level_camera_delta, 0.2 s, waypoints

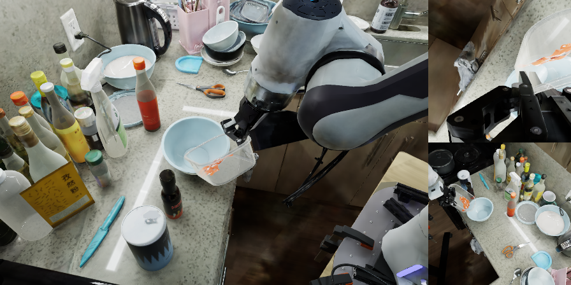R 63 481 440, -17 97 19, -93 -9 -36, 7. Camera 666, 0 74 67, 100 0 0

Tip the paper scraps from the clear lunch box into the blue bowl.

R498475500500500501494
